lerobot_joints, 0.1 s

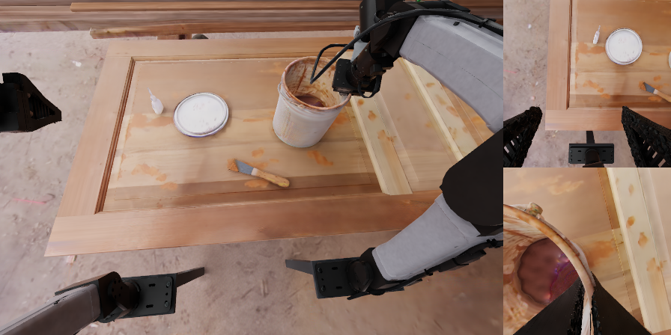R joints 0 109 95 -53 8 13, 453 -292 155, 39 -14 -91, -27 -96 4, 8. L joints 12 76 98 -84 6 9, 275 313 314, 47 0 -88, 1 -100 1, 94. Camera 67 1 558, 40 -6 -92, -8 -100 3
{"right_j1.pos": 0.0, "right_j2.pos": 108.9, "right_j3.pos": 95.0, "right_j4.pos": -52.8, "right_j5.pos": 7.8, "right_j6.pos": 12.9, "right_grip.pos": 8, "left_j1.pos": 12.1, "left_j2.pos": 76.5, "left_j3.pos": 97.9, "left_j4.pos": -83.7, "left_j5.pos": 6.0, "left_j6.pos": 9.5, "left_grip.pos": 100}

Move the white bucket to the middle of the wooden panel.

{"right_j1.pos": -0.7, "right_j2.pos": 109.2, "right_j3.pos": 103.0, "right_j4.pos": -61.2, "right_j5.pos": 6.2, "right_j6.pos": 12.4, "right_grip.pos": 0, "left_j1.pos": 12.1, "left_j2.pos": 76.5, "left_j3.pos": 97.9, "left_j4.pos": -83.7, "left_j5.pos": 6.0, "left_j6.pos": 9.5, "left_grip.pos": 100}
